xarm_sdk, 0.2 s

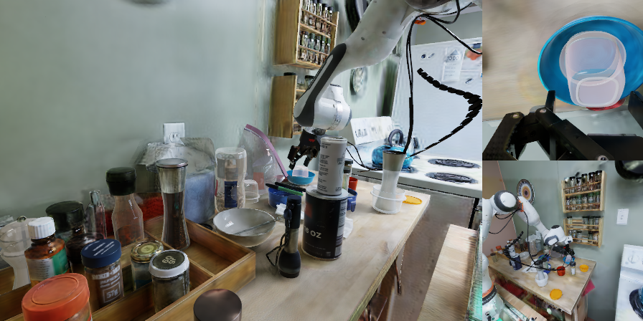R 643 -173 66, 38 -11 -92, 22 97 -2, 77. Camera 110 721 313, 68 -70 -22, -72 -70 2
arm.set_servo_cartesian([642.8, -173.1, 65.9, -178.7, 23.0, 167.6])
arm.set_gripper_position(750)

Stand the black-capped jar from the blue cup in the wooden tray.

arm.set_servo_cartesian([607.0, -154.3, 117.9, -179.6, 18.8, 169.1])
arm.set_gripper_position(751)
